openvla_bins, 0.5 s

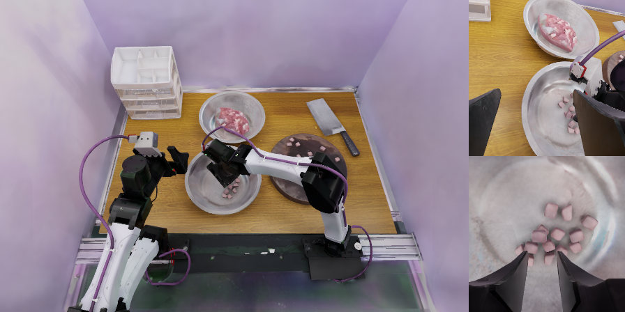R -34 89 982, -30 19 93, 70 -62 35, 33. L -196 -6 830, 24 -69 68, 94 -1 -34, 86. Camera 965, 0 -50 -87

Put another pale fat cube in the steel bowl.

180 113 113 127 143 152 99 128 128 128 128 128 128 255
